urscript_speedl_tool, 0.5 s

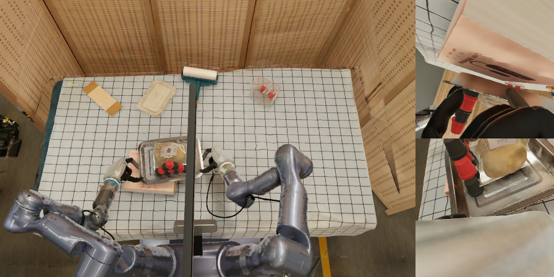R -12 1236 419, -78 62 -10, 12 30 95, 46, tips -1 92 124, -9 131 144, -23 81 103, -33 82 79, -50 83 72. L -258 1234 387, 86 46 21, -36 26 90, 46, tips 18 89 124, 37 126 142, 35 78 87, 45 82 71, 57 84 57. Camera 1322, 1 92 40, 100 -1 0

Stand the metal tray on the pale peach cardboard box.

speedl(in_tool([0.037, -0.034, 0.077, 0.04, -0.01, -0.02]), a=5) # right
rq_move(148) # right
set_thumb([0.000, 0.000, 0.000]) # right
set_index([0.000, 0.000, 0.000]) # right
set_middle([0.000, 0.000, 0.000]) # right
set_ring([0.000, 0.000, 0.000]) # right
set_little([0.000, 0.000, 0.000]) # right
speedl(in_tool([0.056, -0.005, -0.077, -0.05, -0.01, -0.02]), a=5) # left
rq_move(147) # left
set_thumb([0.000, 0.000, 0.000]) # left
set_index([0.000, 0.000, 0.000]) # left
set_middle([0.000, 0.000, 0.000]) # left
set_ring([0.000, 0.000, 0.000]) # left
set_little([0.000, 0.000, 0.000]) # left
